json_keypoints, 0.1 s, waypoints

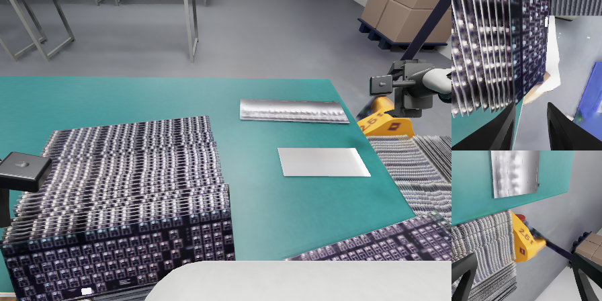R 586 -383 158, 71 0 -71, 71 0 71, 89. L 197 373 185, -16 -6 -99, -97 -18 16, 29. Base. Camera 65 60 481, 70 -1 -72, 0 -100 1
{"right": {"points": [501.0, -382.6, 243.1, 547.5, -382.9, 119.7, 624.5, -382.7, 197.0]}, "left": {"points": [215.6, 379.4, 303.2, 173.3, 368.2, 188.9, 220.4, 377.1, 180.9]}, "base": [0.0, 0.0, 0.000]}

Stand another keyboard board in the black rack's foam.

{"right": {"points": [501.2, -381.0, 243.1, 547.2, -381.9, 119.4, 625.0, -382.7, 197.2]}, "left": {"points": [216.5, 376.8, 305.3, 173.4, 365.5, 191.1, 222.0, 374.7, 182.8]}, "base": [-0.2, 0.0, 0.000]}
